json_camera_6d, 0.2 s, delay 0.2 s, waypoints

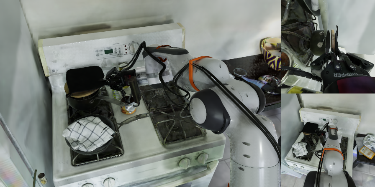R -181 -54 1104, -98 13 14, -19 -73 -65, 18. Camera 1039, 1 -74 -68
{"arm": {"position": [-0.181, -0.054, 1.104], "rotation": [-0.019, 0.670, -0.742, -0.194, -0.731, -0.654], "gripper": 0.018}}

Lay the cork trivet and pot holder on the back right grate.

{"arm": {"position": [-0.104, -0.108, 1.055], "rotation": [-0.017, 0.673, -0.739, -0.194, -0.728, -0.658], "gripper": 0.000}}
